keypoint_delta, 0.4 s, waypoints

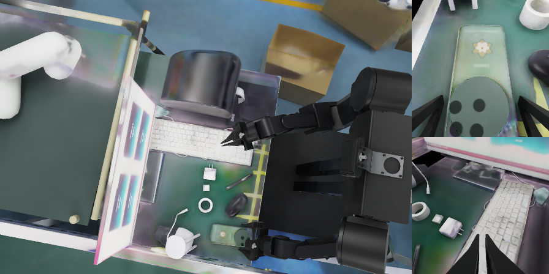R 75 1110 143, -83 49 -26, -30 0 95, 7. L 153 1246 -208, -75 65 10, 13 -1 99, 92. Camera 1260, 1 99 15, 100 -1 0

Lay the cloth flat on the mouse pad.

R500500500501500496499500504 L510468499501500496502500505
